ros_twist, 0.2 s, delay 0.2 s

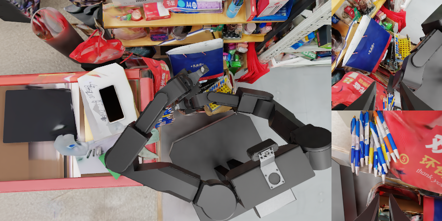R 378 135 340, 16 49 -86, 98 -15 10, 12. L 421 62 676, 11 -56 -82, -98 -18 -1, 29. Camera 289 255 1654, 7 -4 -100, -43 -90 0

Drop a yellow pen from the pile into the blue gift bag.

right_twist: {linear: {x: -0.004, y: 0.040, z: -0.096}, angular: {x: -0.01, y: -0.02, z: -0.01}}
right_gripper: {position: 0.012}
left_twist: {linear: {x: 0.000, y: 0.000, z: 0.000}, angular: {x: 0.00, y: 0.00, z: 0.00}}
left_gripper: {position: 0.030}
